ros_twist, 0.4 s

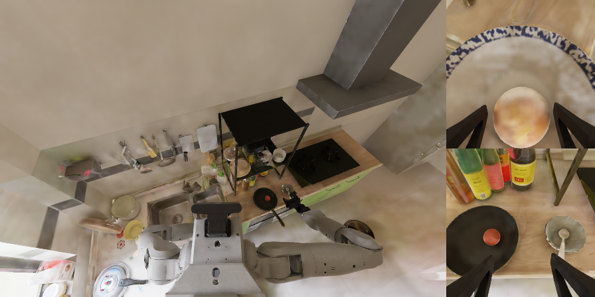R 459 -527 209, 77 27 -58, 33 -94 1, 62. L 353 -40 56, 47 -47 -75, -71 -71 0, 71. Camera -57 -39 1540, 62 1 -79, -1 -100 -3

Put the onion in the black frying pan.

right_twist: {linear: {x: 0.000, y: 0.000, z: 0.000}, angular: {x: 0.00, y: 0.00, z: 0.00}}
right_gripper: {position: 0.062}
left_twist: {linear: {x: -0.033, y: 0.025, z: 0.107}, angular: {x: -0.02, y: 0.00, z: -0.02}}
left_gripper: {position: 0.065}
